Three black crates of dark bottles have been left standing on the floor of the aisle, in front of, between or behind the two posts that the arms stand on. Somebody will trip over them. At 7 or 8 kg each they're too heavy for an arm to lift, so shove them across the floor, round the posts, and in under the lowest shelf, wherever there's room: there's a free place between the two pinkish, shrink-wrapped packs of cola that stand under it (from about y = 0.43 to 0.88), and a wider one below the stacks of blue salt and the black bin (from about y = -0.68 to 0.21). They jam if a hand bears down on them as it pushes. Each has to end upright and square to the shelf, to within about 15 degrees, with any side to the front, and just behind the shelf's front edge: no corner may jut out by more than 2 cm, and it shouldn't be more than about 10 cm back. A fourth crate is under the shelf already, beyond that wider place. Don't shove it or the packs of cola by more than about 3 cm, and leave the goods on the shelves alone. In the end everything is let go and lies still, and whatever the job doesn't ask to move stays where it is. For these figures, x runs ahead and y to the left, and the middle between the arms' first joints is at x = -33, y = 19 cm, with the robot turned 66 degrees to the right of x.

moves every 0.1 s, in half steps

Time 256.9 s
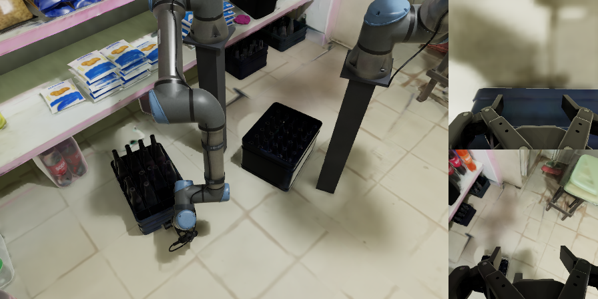C549 R671591593517590540593499463088 L435863458473584547413500450088

L505504483
L505498481
L504500488
L503500492
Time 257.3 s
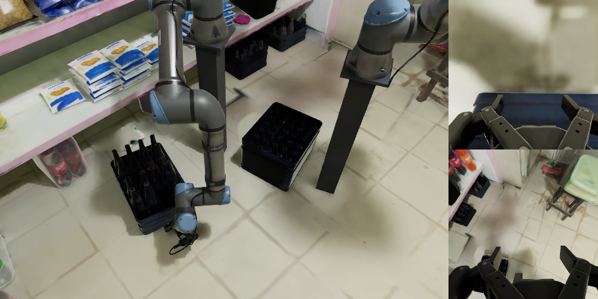C549 R671591593517590540593499463088 L436863455473584547413500450088

L499500506
L496500514502500500500
L493500519
L492498513
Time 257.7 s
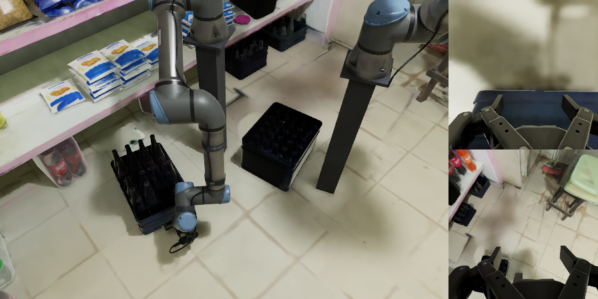C549 R671591593517590540593499463088 L436864458473583548413500450088

L492498515
L492498515
L489498521
L488500526
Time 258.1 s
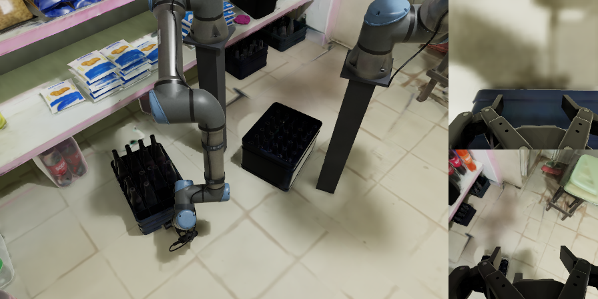C549 R671591593517590540593499463088 L435863458473584547413500450088

L487500528
L485500532
L500500500500500500500
L500500500
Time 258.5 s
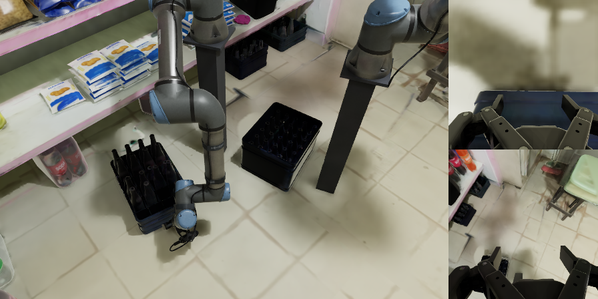C549 R671591593517590540593499463088 L436864458473584546413500450088

L501498492
L502500486
L497500508502500500500
L494500513506502501500
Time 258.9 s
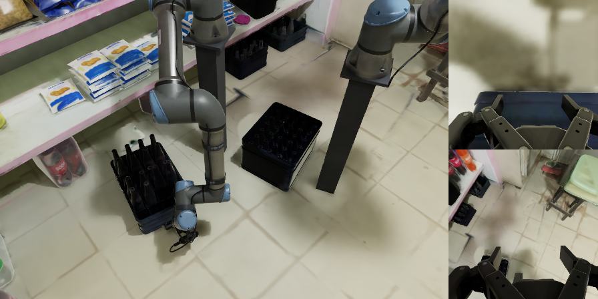C549 R671591593517590540593499463088 L436863458473584547413500450088

L493500519
L493500517
L493500521
L490500527502498500500
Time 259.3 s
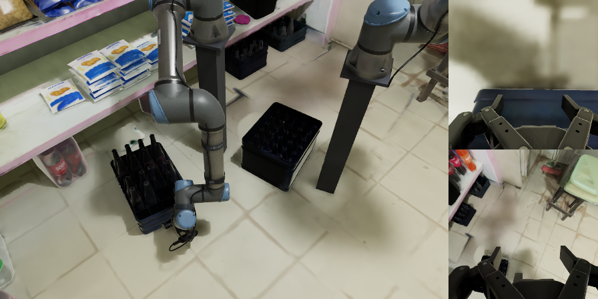C549 R671591593517590540593499463088 L435863459473584547413500450088

L487500532
L486500538
L487502532
L500500500500500500500
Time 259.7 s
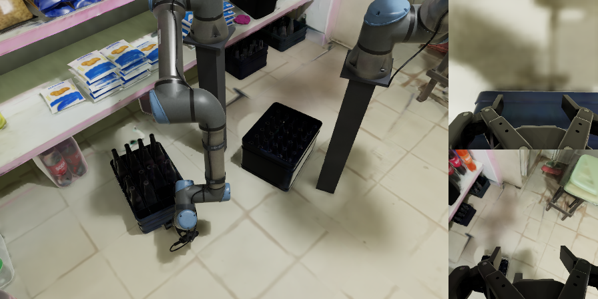C549 R671591593517590540593499463088 L436863458473584547414500450088

L500500500
L501498492
L504496484
hold
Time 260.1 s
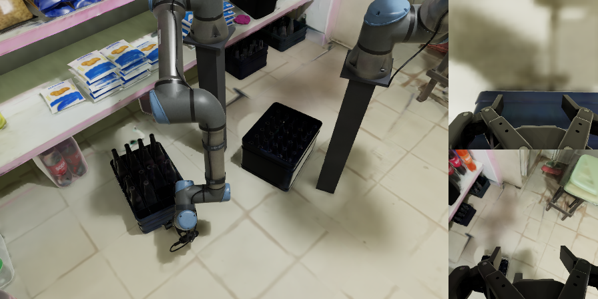C549 R671591593517590540593499463088 L436863458473584547414500450088

L497500508
L494500513504500503500
L493500517
L492498515
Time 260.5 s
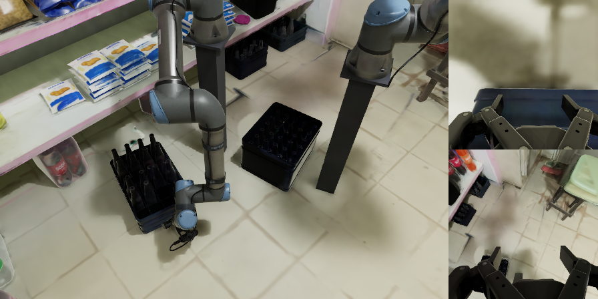C549 R671591593517590540593499463088 L435863460472583548414500450088

L493500519
L490498523
L487500528
L487500534
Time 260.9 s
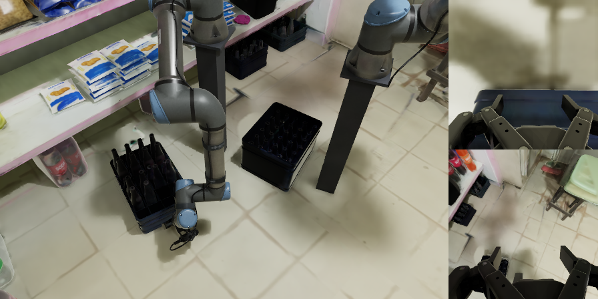C549 R671591593517590540593499463088 L435863459472584547414499450088

L500500500500500500500
L500500500
L505504495
L502500488
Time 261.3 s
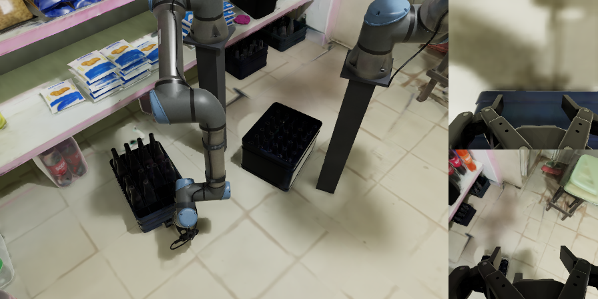C549 R671591593517590540593499463088 L436863460472584547414499450088

L503500492
hold
L491498495504500501500
L480496483
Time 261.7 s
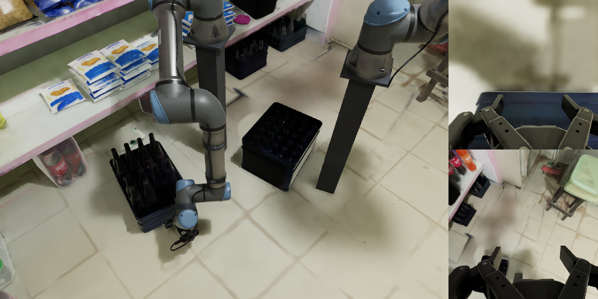C549 R671591593517590540593499463088 L435863458472583548414500450088

L480496485504500501500
L486498500
L492500513
L491500519
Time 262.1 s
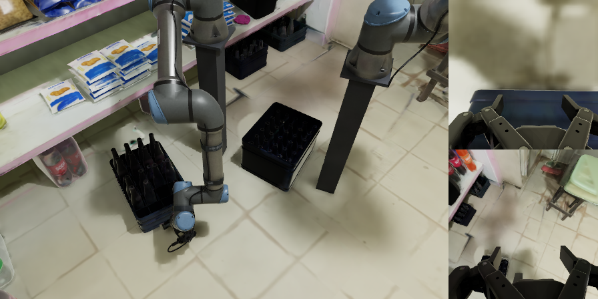C549 R671591593517590540593499463088 L433863459472582549414500450088

L492498515
L492498513
L491498517
L488500522
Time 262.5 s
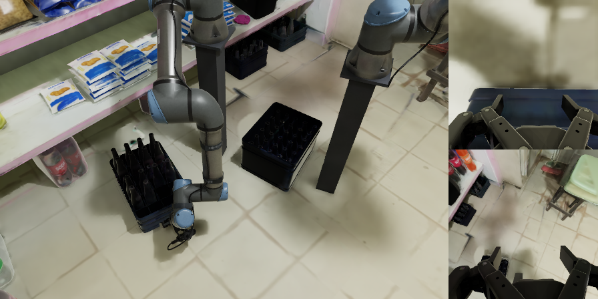C549 R671591593517590540593499463088 L433863460472583548414500449088

L485500528
L500500500500500500500
L500500500
L505502497
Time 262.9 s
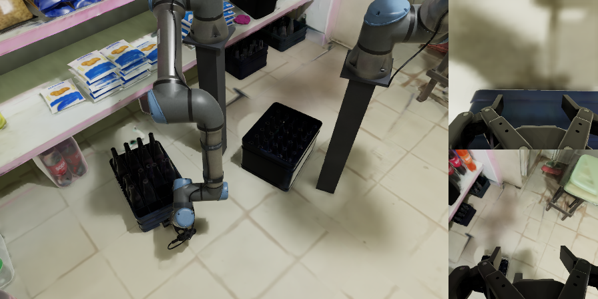C549 R671591593517590540593499463088 L433863460472584547414500449088

L502500488
L503500492
L497500508
L494500513504500501500
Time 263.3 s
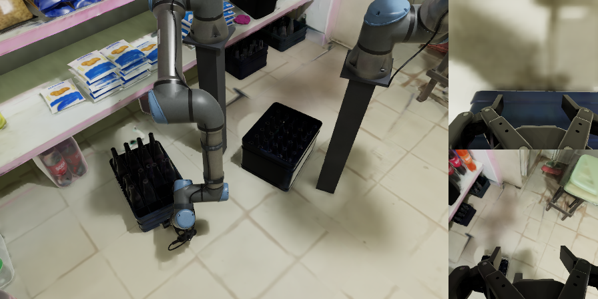C549 R671591593517590540593499463088 L433864460472583548414500449088

L492500515
L492498513
L491500521
L490498525
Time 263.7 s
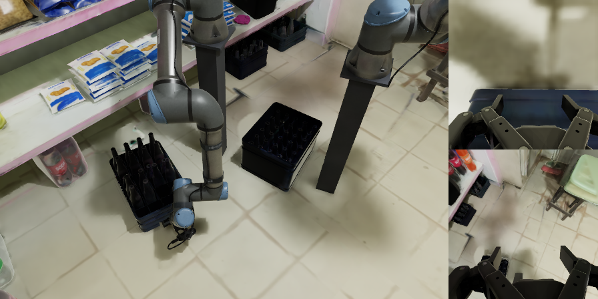C549 R671591593517590540593499463088 L433863461472583548414500449088

L487500530
L500500500500500500500
L500500500
L497502508
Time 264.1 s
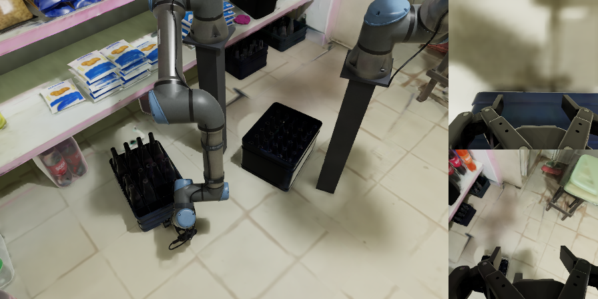C549 R671591593517590540593499463088 L433864461472583548414500449088

L497498495
L502498488
L499500506502500500500
L494500513504500501500
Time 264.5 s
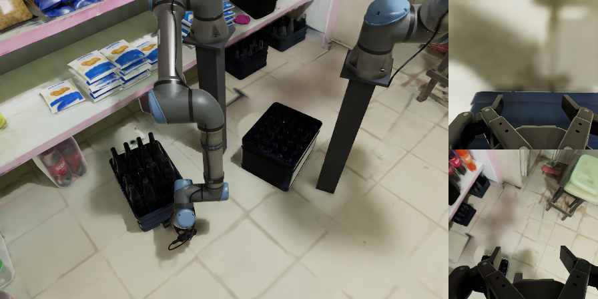C549 R671591593517590540593499463088 L433864461472583548414500449088

L493500519
L491500519
L491500519
L488500526
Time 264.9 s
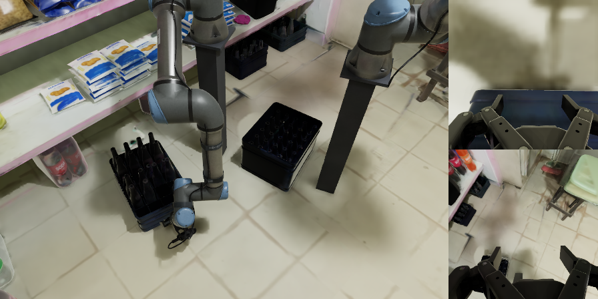C549 R671591593517590540593499463088 L433864462472583547414500449088

L487500532
L484500538
L500500500500500500500
L500500500
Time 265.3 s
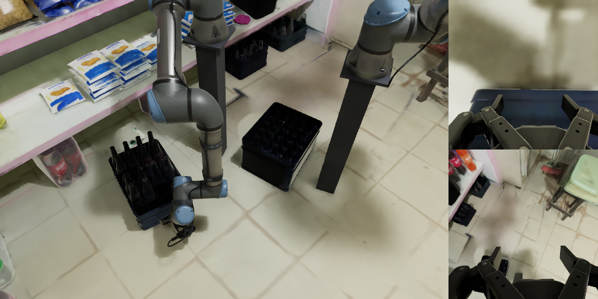C549 R671591593517590540593499463088 L432864463472583547414500449088

L511504471
L505500481
hold
hold
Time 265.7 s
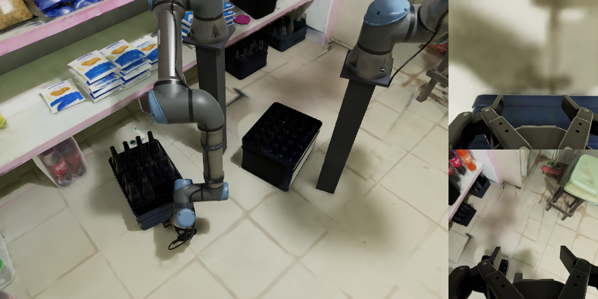C549 R671591593517590540593499463088 L433864461472584547414500449088

L497500508504500501500
L496500514506502503500
L493500519
L491500519
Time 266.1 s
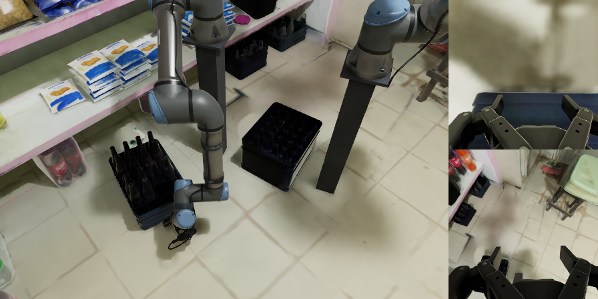C549 R671591593517590540593499463088 L433864462471582549414500450088

L491500519
L492498513
L489498519
L488498524
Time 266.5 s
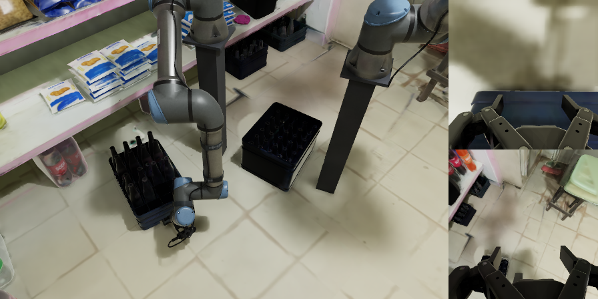C549 R671591593517590540593499463088 L432864464471583548414500449088

L488498524
L500500500500500500500
L500500500
L504506484
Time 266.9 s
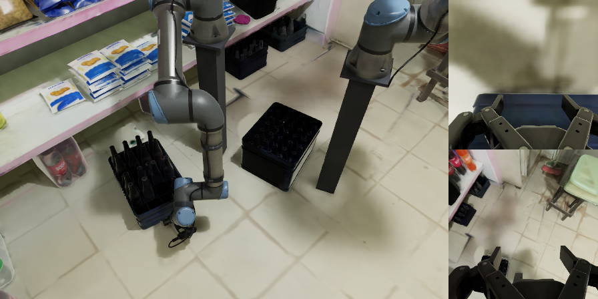C549 R671591593517590540593499463088 L433865463471583548414500449088

L499500492
hold
L491494495
L484488487502500500500
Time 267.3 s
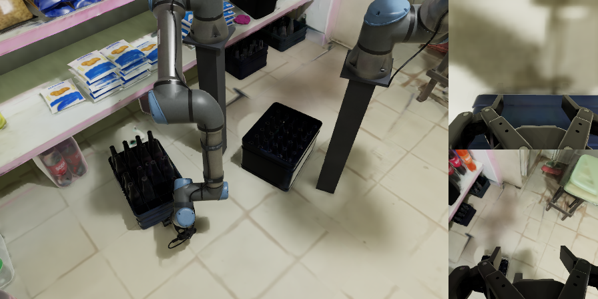C549 R671591593517590540593499463088 L432865463471583548414500449088

L480484483
L485488490
L489494504
L492498513
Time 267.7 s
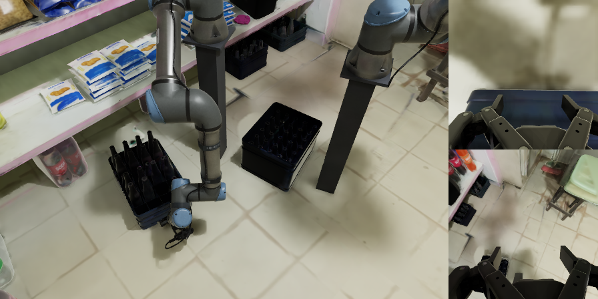C549 R671591593517590540593499463088 L430863463471582549414500449088

L492498513
L492498513
L491498517
L488498522
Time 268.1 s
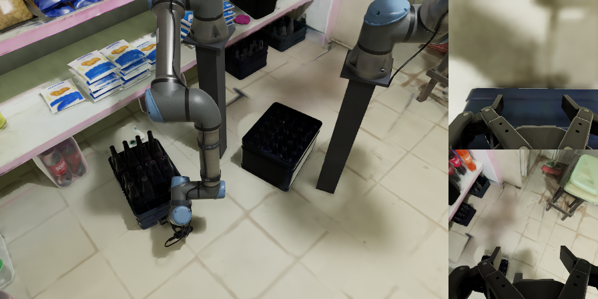C549 R671591593517590540593499463088 L429863463471583548414500449088

L487498528
L500500500500500500500
L500500500
L508508487
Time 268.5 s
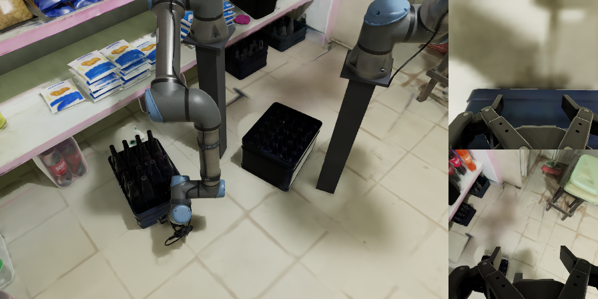C549 R671591593517590540593499463088 L429863464472583548414500449088

L506500485
L500500500504500501500
L496500514506500501500
L493500517
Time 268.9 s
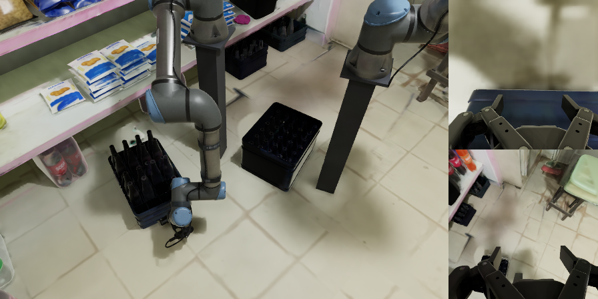C549 R671591593517590540593499463088 L429863464471582549414500449088

L491500517
L491500519
L491498521
L487498528
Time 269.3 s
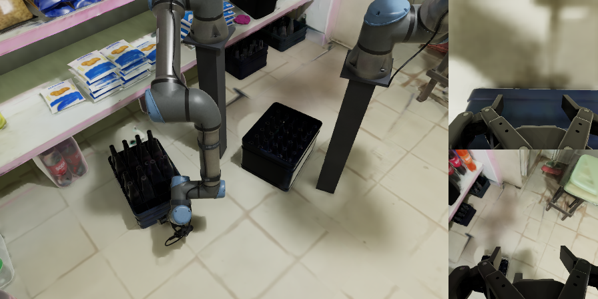C549 R671591593517590540593499463088 L429863465471583548414500449088

L500500500500500500500
L500500500
L507506483
L502498488
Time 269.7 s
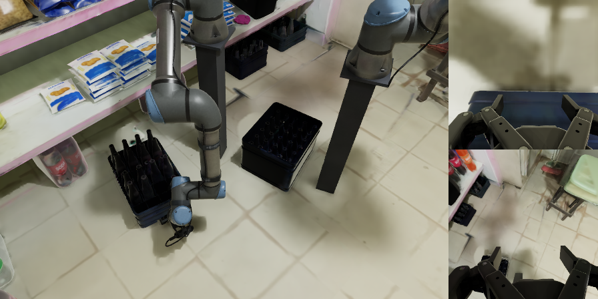C549 R671591593517590540593499463088 L430864464471583549414500449088

L502500490
hold
L499500504502500502500
L496500512
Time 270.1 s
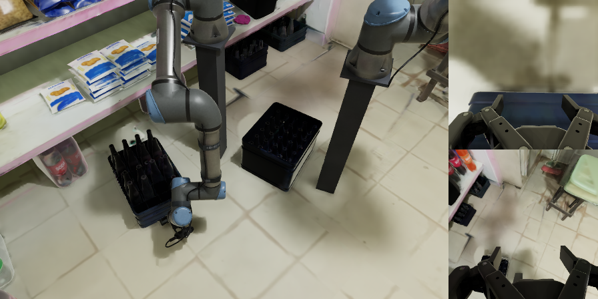C549 R671591593517590540593499463088 L430864464471582549414500449088

L493500517
L493500519
L491498517
L491496517
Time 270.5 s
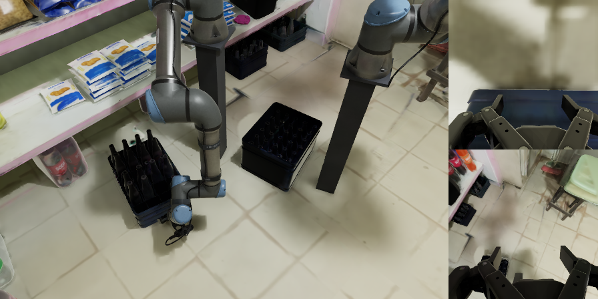C549 R671591593517590540593499463088 L429864466471583548414499449088

L488498524
L487500530
L487500530
L487500532
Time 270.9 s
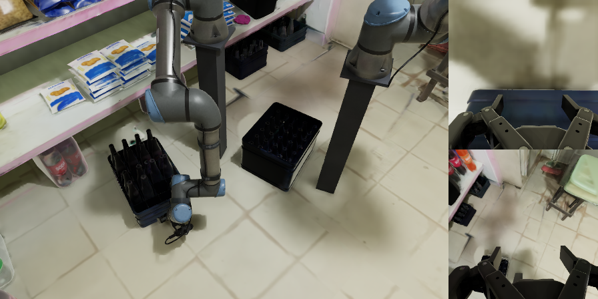C549 R671591593517590540593499463088 L429864467471583548414499449088

L500500500500500500500
L500500500
L497504506
L496500497
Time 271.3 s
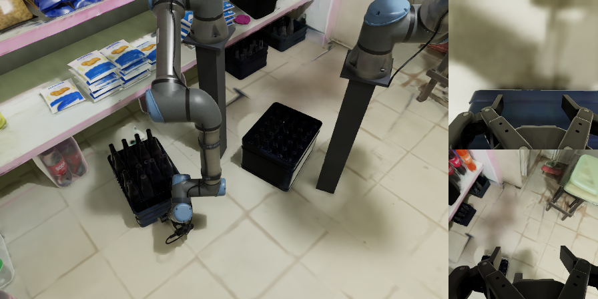C549 R671591593517590540593499463088 L429864466471583548414499449088

L502500490
L493496495504500501500
L482494483
L478494482506500501500
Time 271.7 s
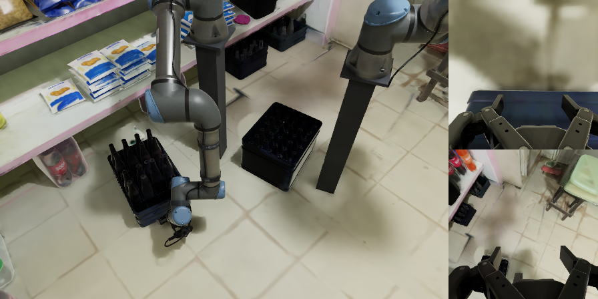C549 R671591593517590540593499463088 L428863464470582549414500449088

L484498498
L490498511
L493498519
L492498515
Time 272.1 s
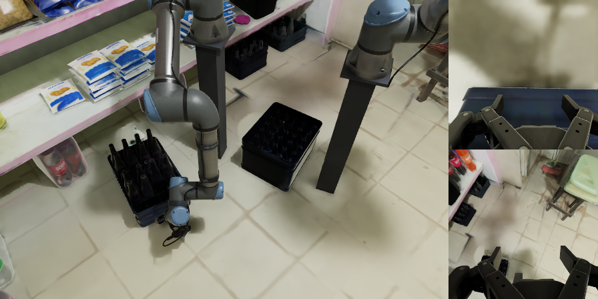C549 R671591593517590540593499463088 L426863466470581550414500449088

L491498517
L488498522
L487498528
L485500534
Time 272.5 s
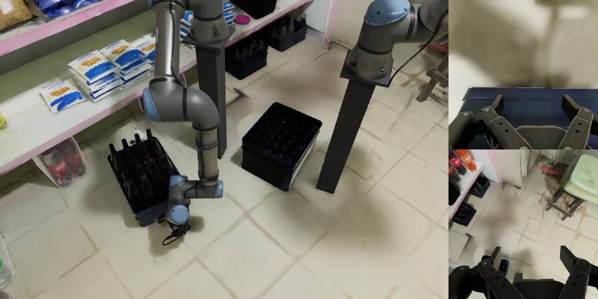C549 R671591593517590540593499463088 L426863466471582549414500449088

L485500534
L484500538
L500500500500500500500
L500500500
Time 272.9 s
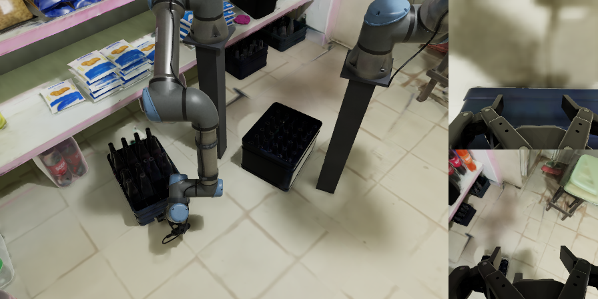C549 R671591593517590540593499463088 L426863467471582549414500449088

L508504487
L502498488
L502498488
L497500506504500501500
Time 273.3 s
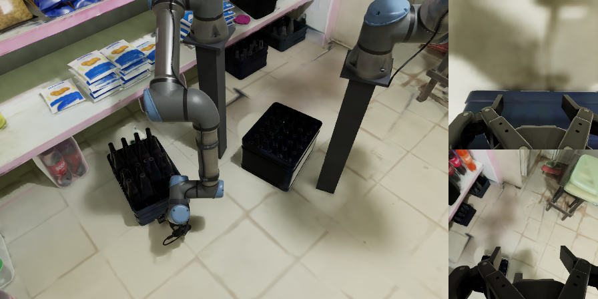C549 R671591593517590540593499463088 L427863466470582549414500448088

L496500512
L493500517
L493500519
L492498513
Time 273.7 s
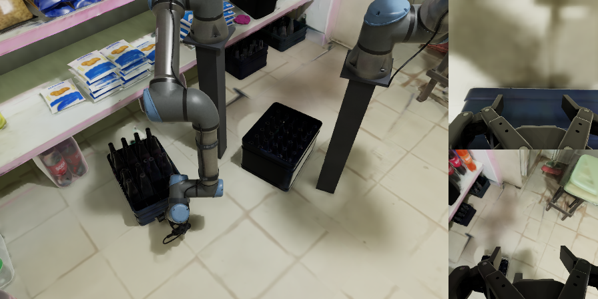C549 R671591593517590540593499463088 L426863468470582549414500449088

L489496519
L488498524
L500500500500500500500
L500500500
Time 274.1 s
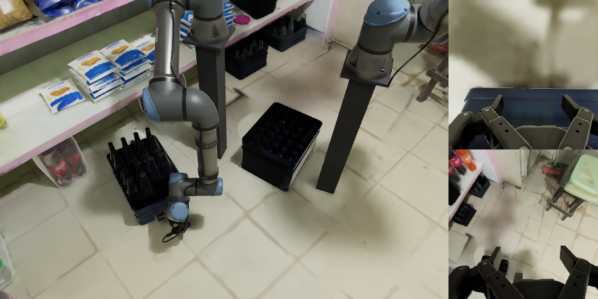C549 R671591593517590540593499463088 L426863469471582549414500448088

L505504495
L501500492
hold
hold
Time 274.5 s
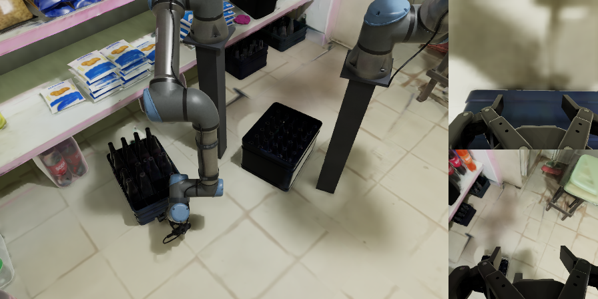C549 R671591593517590540593499463088 L426863468471582549414500449088

L497500508502500500500
L494500513504500503500
L493500519
L493500519
L492500523
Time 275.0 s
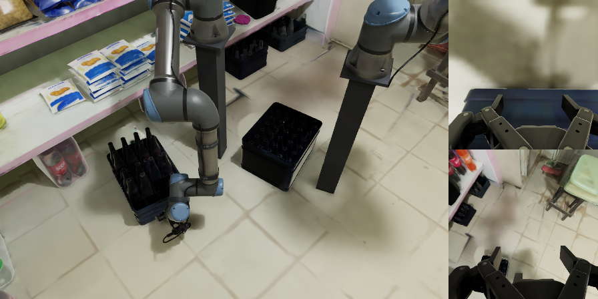C549 R671591593517590540593499463088 L426863469470582549414499448088

L489498531
L486498536
L485498542
L500500500500500500500
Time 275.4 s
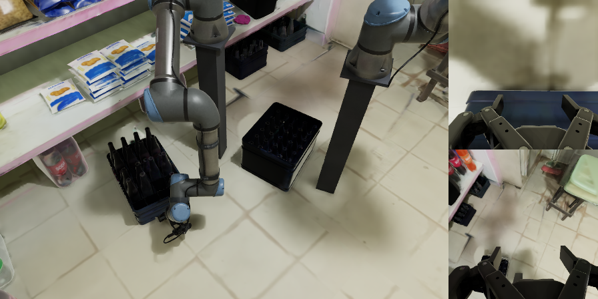C549 R671591593517590540593499463088 L426863468470582548414499448088

L500500500
L501500492
L504498488
L499500508
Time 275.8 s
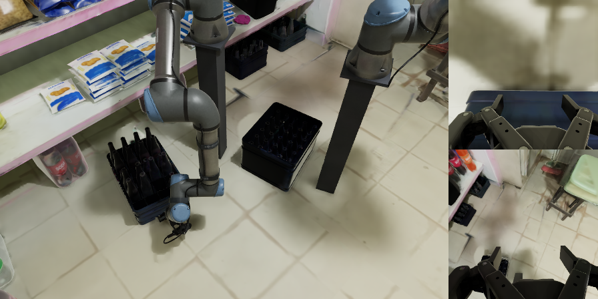C549 R671591593517590540593499463088 L427863468470582549414499448088

L496500514504500501500
L494498515
L492498515
L491498519
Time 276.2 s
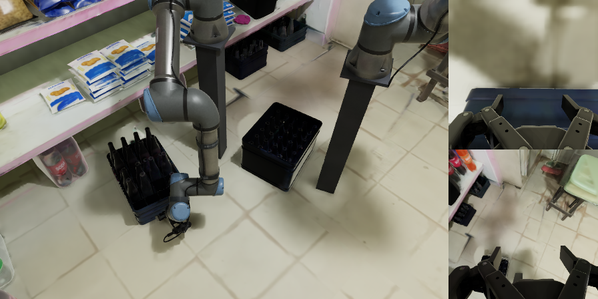C549 R671591593517590540593499463088 L426863470470582549414499448088

L490498525
L487498530
L500500500500500500500
L500500500
